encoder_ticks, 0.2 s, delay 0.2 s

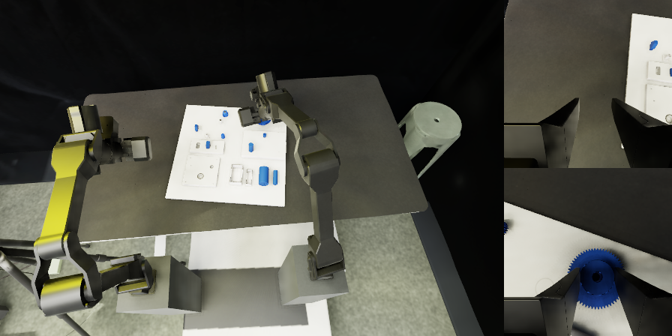R joints 13 125 94 -26 0 0, 532 -133 40, 53 12 -84, 22 -98 0, 29. L joints 6 73 65 -47 3 5, 330 277 182, 57 0 -82, 1 -100 0, 32. Camera -115 -49 865, 47 -3 -88, -8 -100 0
2193,3475,3121,1755,2051,2046,29,2118,2883,2787,1511,2087,2104,32

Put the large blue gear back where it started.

2192,3481,3114,1767,2052,2046,18,2118,2883,2787,1511,2087,2104,32
